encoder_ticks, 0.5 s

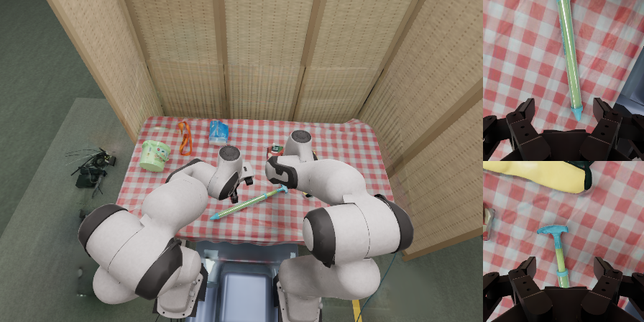R joints 6 -7 3 -150 1 143 33, 425 -178 166, 1 1 -100, -93 -36 -1, 72. L joints -5 -18 -27 -158 -11 142 2, 335 65 176, 3 2 -100, -93 -36 -3, 73. Camera -136 -10 1214, 52 4 -85, 8 -100 1
2120,1970,2088,344,2061,3679,2421,72,1994,1838,1746,247,1928,3664,2074,73

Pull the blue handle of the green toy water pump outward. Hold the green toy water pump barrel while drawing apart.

2126,2097,2092,373,2042,3772,2373,72,2016,2010,1694,275,2007,3785,1898,68
